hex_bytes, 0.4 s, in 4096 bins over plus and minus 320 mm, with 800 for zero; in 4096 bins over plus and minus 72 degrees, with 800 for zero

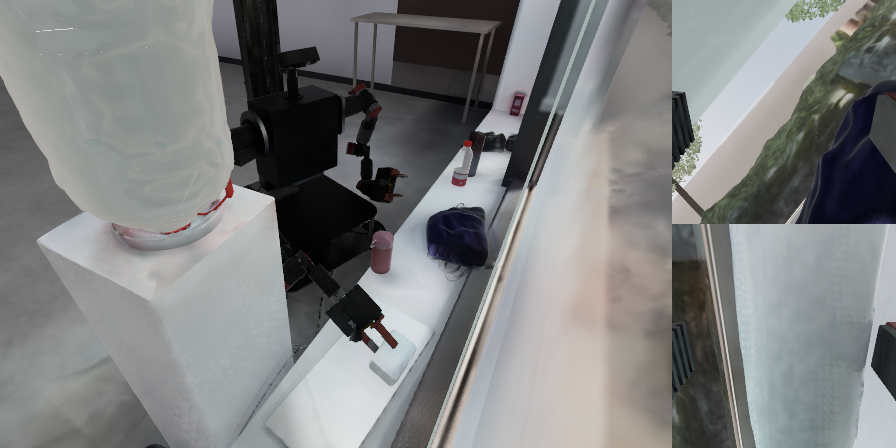R 119 779 527, 68 50 -54, -39 87 30, 70. L 254 722 1201, 48 -44 -76, -24 76 -60, 69. Camera 1239, 0 60 80, 100 0 0

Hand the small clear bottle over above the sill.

80B83C7AE80080080003580080080080080080000F
